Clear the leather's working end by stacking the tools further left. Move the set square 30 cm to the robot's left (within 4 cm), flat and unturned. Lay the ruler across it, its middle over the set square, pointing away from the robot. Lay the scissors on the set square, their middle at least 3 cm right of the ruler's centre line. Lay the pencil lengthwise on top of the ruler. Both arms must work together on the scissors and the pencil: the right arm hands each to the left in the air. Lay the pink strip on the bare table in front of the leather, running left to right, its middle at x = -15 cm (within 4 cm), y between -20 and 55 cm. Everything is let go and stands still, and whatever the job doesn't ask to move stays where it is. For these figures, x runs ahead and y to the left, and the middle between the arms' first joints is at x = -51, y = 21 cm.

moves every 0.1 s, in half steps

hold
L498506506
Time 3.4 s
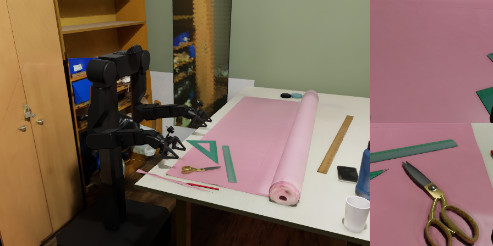C520 R496682631587537467465500406099e379678664 L537681737587536466464497407099e428678790

L498506506
L499504504
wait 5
R502504494503490510491 L494504476504510512495
R507510488506480517491 L486508454510520523495
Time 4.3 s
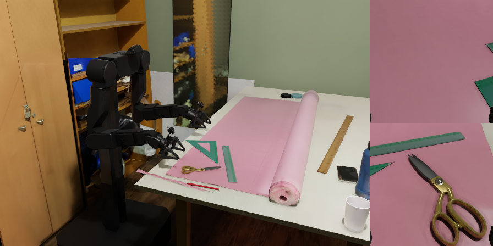C520 R496683633587542474470502405093e379677662 L534684735582545464461497408096e430678790

R510500469501476520495 L487498435510526523493
R510500463500476522500 L493486435511528521493
R507510466502478522500 L491488441515528521493
R506514468500478522500 L490494442515526521493
R506514468499478523500 L489498440515526521493
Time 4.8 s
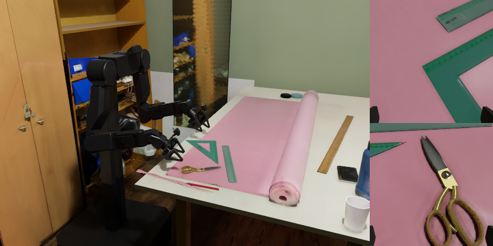C520 R497684628581558494493501400090e383672644 L530684720559566455442497419082e442677787

R508514469499478525500 L489504440520526521493
R511514472498476523500 L488506437520526521493
R510516476498476523500 L487506435520528521493
R507518472496476526500 L486508437522528521493
R507516472496476526500 L486508432522526520500
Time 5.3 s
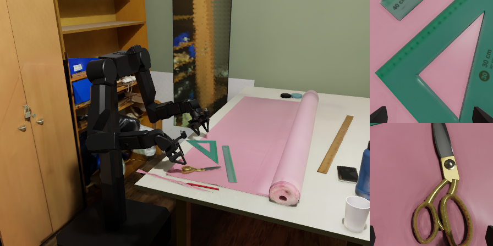C520 R499687624567574511515500401090e390665629 L526686707535585460425500433069e458674780

R507510477497488514500 L483506429522526520500
R502508484 L481506428522528520500e573470458
R494512498 L490504453513518511500e555474481
R494512500 L496506466515514506500
R494512500 L492510471518514509500
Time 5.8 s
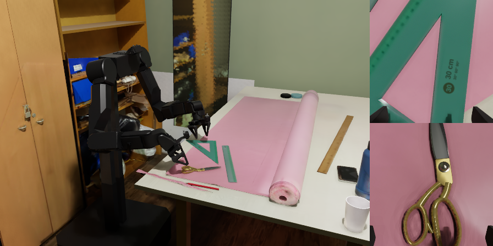C520 R500686622565575512519500402090e393663625 L522687694518593468415498447069e471669772

R494512500 L488512465517516511500
R496510499 L507500483515514500500
R498506499 L513504501512504498500
L500512494506500500500
L492512488504504501500
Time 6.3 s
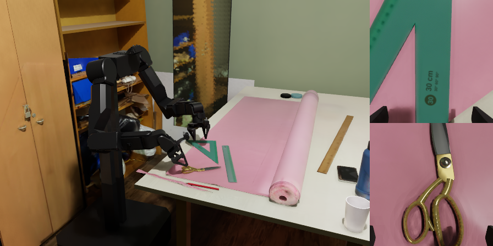C520 R500688622564576512518500402090e392663625 L521688689514596474411500454069e482662772

L496506488e528478500
L498502484502502501500e536472501
L504500491508504497500
L508502497
L503506499
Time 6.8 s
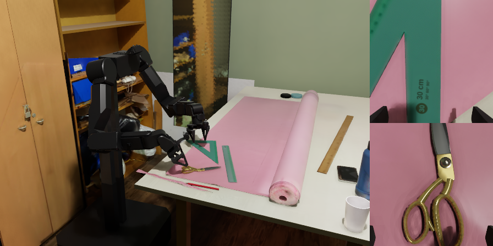C520 R500688622564576512519500402090e392663625 L520689686513596475411500455069e486659771

Le516486502
Le517486505
L507498503
L510498508
L510500506
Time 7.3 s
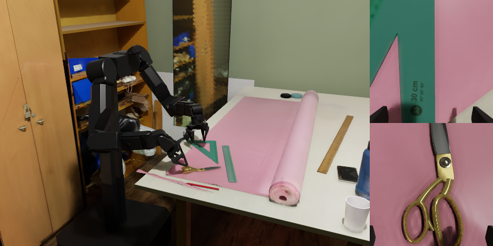C520 R500688622564576512519500402090e392663625 L519689685512596475410500455069e487657771

L507500505
L506500502
hold
hold
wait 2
R504508500 L506508500
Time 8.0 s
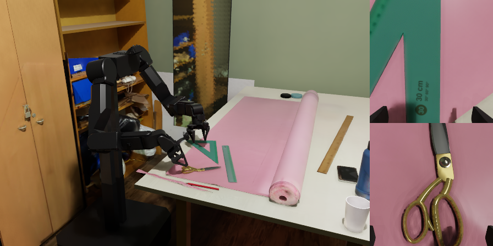C520 R500688622564576512518500402090e393663625 L520689685513596476411500455069e488657771

R510516497 L512516498
R509524499 L512522498
R513524501502498501500 L510524497e523478502
R514520503 L504526495e525476503
R512520503 L509526504
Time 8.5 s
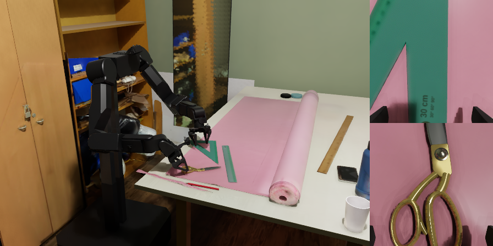C520 R501694620563577512519500402090e393662625 L523693684513596475411500455069e491654771

R509520506 L503528503
R505520509 L495530502
R505512509 L491522501e507492503
R506508511 L491516501e512488503
R506506511 L497512503
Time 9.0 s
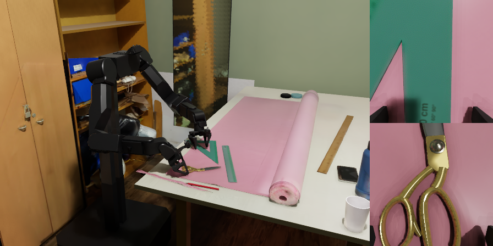C520 R501698619563577511518499402090e394662625 L523698685512596476411500455069e493652771

R506506511 L502506501
R506508513 L498506499
R506508513 L496508499e510490502
R506508513 L496510500e513486501
R508508514 L500510504
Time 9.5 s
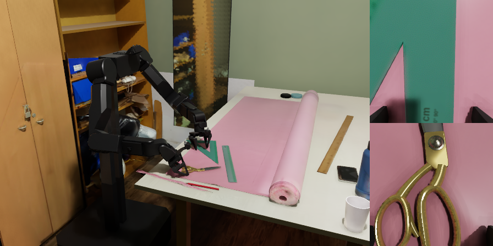C520 R501699619563577511518499402090e394662625 L523699684512596475411500455069e494651772

R508508514 L499508502
R505512515 L496512500
R503514514 L496514500
R503514514 L496514500e507492498
R505512515 L495514502e507492498
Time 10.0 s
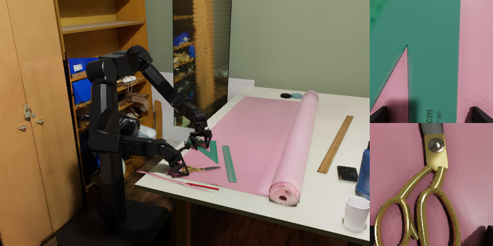C520 R501699619564576511519498402090e394662625 L524699684513596475411500455069e495650772

R505512515 L494514504
R503512514 L494510504
R503512514 L494512504
R503512514 L495508502
R505512515 L497508503
R505512515 L495508502
R505512515 L497508503
R503512514 L497508503
R503514514 L497508503
R503514514 L497508503
R503512514 L497508503
R503512514 L497508503
R505512515 L497508503
R503508514 L497506503
R503502514 L497504503
R505498515 L497504503
R505494515 L497504503
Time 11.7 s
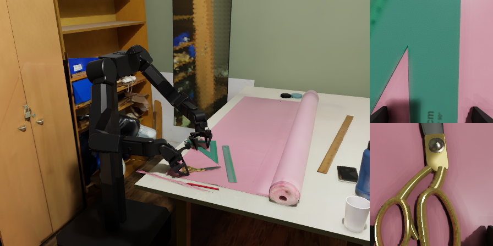C520 R501699619563577511519498402090e394662625 L524699684513596475411500455069e496649772

R505494515503500499460 L497504501501500503495e508490501
R506494513503498499460 L497504501501500503495e508490501
R505494510503500499460 L495504502502502501493
R502494505501500498460 L493504502499502502493
R502494505501500498460 L491504501499502502493
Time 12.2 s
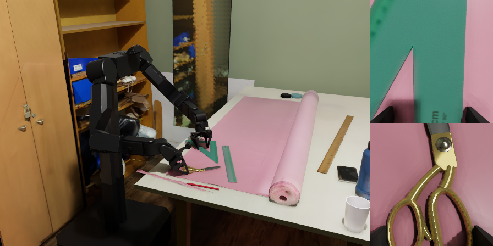C520 R501699620562577512519499402068e394663625 L525699684513596475411500455058e497647772

R502494505503500499460 L490504498501500503493
R502494505 L492502499499500502493
R503494503 L493502497499500502493
R503496503 L490502498499500502493
R501498503 L491502496499500502493
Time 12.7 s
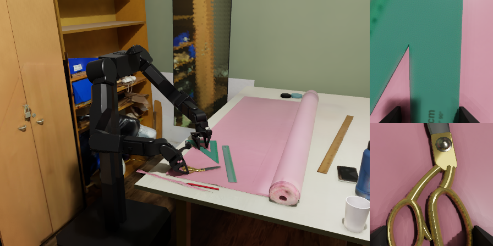C520 R501699620562577512519500402068e394663625 L525699685513596476411500454046e497647772

R501498503 L491502496499500502493
R500498504 L491502496499502502493
R501500503 L491502496499502502493
L493502497499502502493
L491502496499502502495
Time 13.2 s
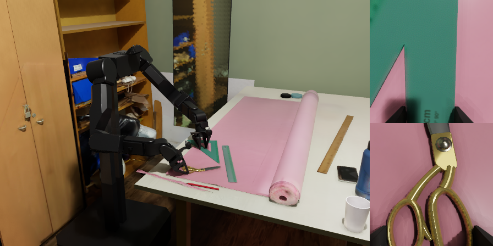C520 R501699620562577512519500402068e394663625 L525699685513596476411500454039e497647772

L493502497499502502495
R501482503 L493484497499500502506
R501466503 L493466497
R505444504497492497490 L499444504
R510426506498486493490 L512424507
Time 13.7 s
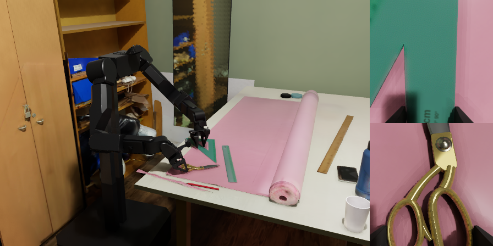C520 R500697623559579515521503402068e394663625 L521698686509597478411499455039e497647772

R518424515497476492490 L531434530494500493500e531458542
R529428520493470491490 L544448547492498493500e531454557
R530448529492470493490 L556460565498498488500
R526470543495468496490 L544472562496498494500
R524486548497468497490 L537472553495500496500
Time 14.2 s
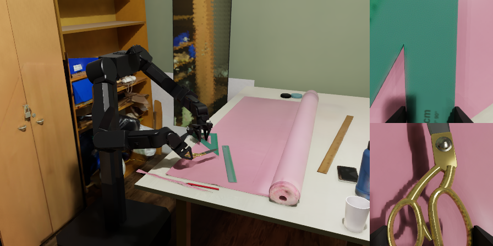C520 R504686636555577532549501413068e402659621 L526693700509597479411499455039e500641786

R527488545497470497490 L538472556494498493500e511466558
R528490543498470499490 L541474559494496493500e511462560
R532488551501468498490 L540478567498500493500
R533488554501468498490 L543470555496500494500
R531488553501470498490 L541470555496498494500
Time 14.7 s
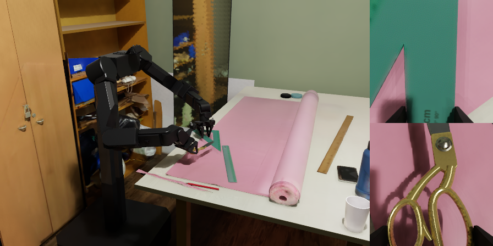C520 R509686649544577546572500431068e414656620 L531695716509597479410498456039e500636800

R529490552500470500490 L543470555496498494500
R531488553501470498490 L543472560496496494500
R533488554501470498490 L545472561494496493500
R532490551498470499490 L545474561496496494500
R532492551498470499490 L543480564498496495500
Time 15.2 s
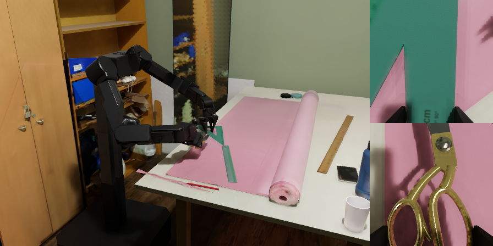C520 R514685665529577557589500455068e428652623 L537693731510597477410499456039e498630811

R532492551500470500490 L540484563497496497500
R529492546500472500490 L542486568497494497500
R528494539498476499490 L545486567498494495500
R521494519498488499490e539466498 L536484544498494495500
R513494499e519470484 L532486534498494495500
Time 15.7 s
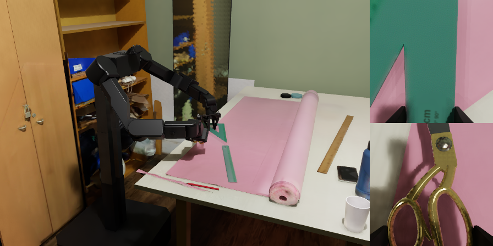C520 R518685678516576563597500475068e442646627 L542694745510597478410499456039e496626819

R505496483 L528488526495498496500
R504496474 L529488535497496497500
R506494474 L532486534498494495500
R506492479e502476477 L529484524498496495500
R507492483e503474475 L526484517497496497500
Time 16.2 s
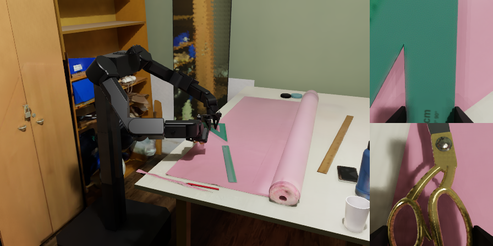C520 R518685676516577562596501474068e442644625 L543696751510597478410499456039e495625821

R502494484 L526482515495496496500
L526480517496496494500
R500498506 L525482518498496495500
R500500506 L524484516498496495500
R500500506e504486489 L525482514498496495500
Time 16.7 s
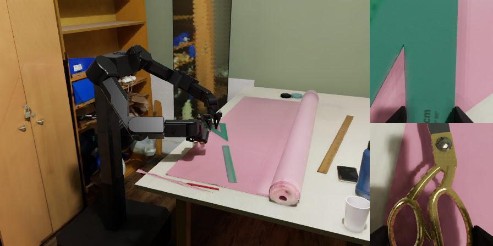C520 R519684674517577561596500473068e442642623 L545697754510597477410498456039e495624823

R499502504e504484489 L522480509498498495500
R495502496 L522480504498496495500
R503496493 L522478500496496494500
R503494497 L520478499496498494500
R504494500 L520478499498498495500
